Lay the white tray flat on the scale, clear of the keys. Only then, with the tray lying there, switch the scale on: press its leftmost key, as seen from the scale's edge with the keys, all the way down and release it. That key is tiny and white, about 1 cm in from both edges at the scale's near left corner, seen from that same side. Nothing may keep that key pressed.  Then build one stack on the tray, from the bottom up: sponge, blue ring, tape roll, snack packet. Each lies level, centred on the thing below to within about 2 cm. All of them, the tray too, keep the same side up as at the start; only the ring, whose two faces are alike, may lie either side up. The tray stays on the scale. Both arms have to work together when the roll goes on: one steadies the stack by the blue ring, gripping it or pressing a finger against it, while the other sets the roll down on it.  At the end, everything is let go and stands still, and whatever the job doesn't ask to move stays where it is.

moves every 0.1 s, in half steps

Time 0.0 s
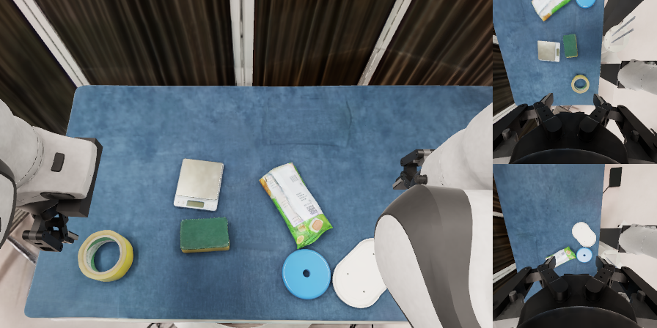C566 R557638289501600503499503400085e555557168 L433640292500600501495501400085e429556173

R504514502500500500460
R505526503500500500460
R513556506500498500460
R518584509498498499460
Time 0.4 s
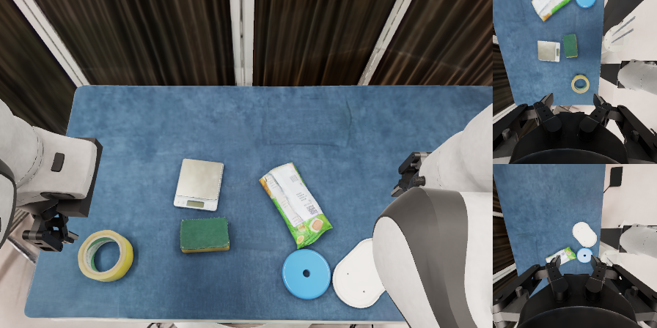C566 R557641289501600504498504400060e555557169 L433640292500600501495501400085e429556173

R522596510497496501462
R528604511496496500471
R532606513496494498480
R533608514496494498489
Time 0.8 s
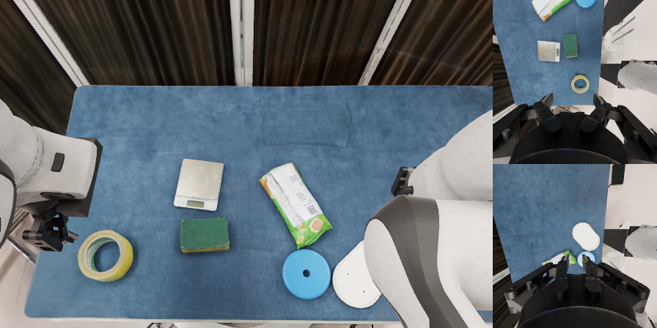C566 R559652290500600503499503400029e555554174 L433640292500600501495501400085e429556173

R526586510
R526588510
R526590510
R530600512498494499500
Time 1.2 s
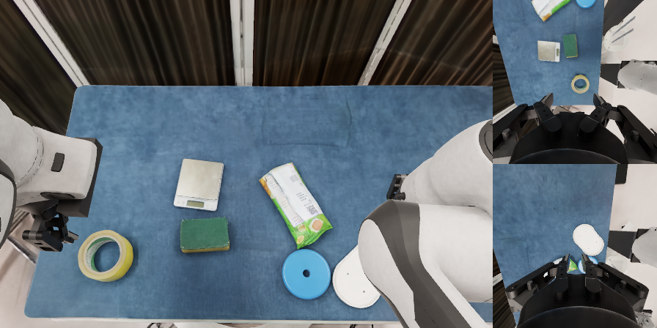C566 R562666292500600502500502400026e556551184 L433640292500600501495501400085e429556173

R525586507498494499500
R527590508496494498500
R527588508498494499500
R526588510498494499500
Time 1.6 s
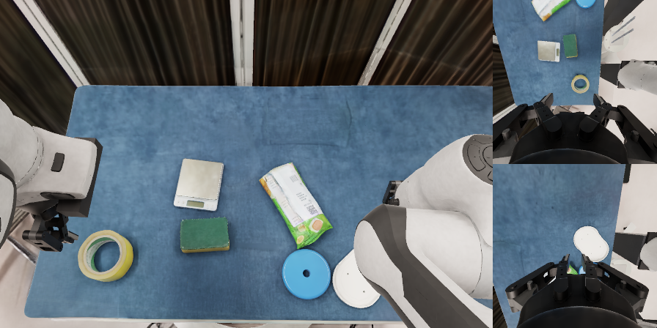C566 R565677293500600502501502400026e557549195 L433640292500600501495501400085e429556173

R525584507498494499500
R522564504
R520554505
R518546504
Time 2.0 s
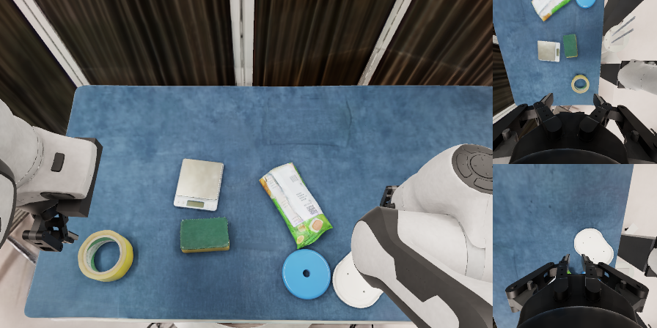C566 R567686294500600501502501400026e558548204 L433640292500600501495501400085e429556173

R518540504
R516538503
R516536503498496499500
R514534502
